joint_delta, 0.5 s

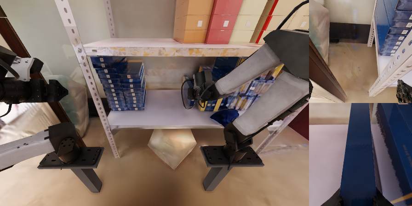R joints 19 79 23 24 18 11, 352 -249 90, 86 -5 -50, -5 -100 1, 20. L joints -50 8 54 -89 -40 -34, 107 356 236, 85 0 -52, 2 -100 3, 94. Camera -236 -4 426, 82 -1 -57, -1 -100 0

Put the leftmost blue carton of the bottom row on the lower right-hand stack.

R503500499512504503480
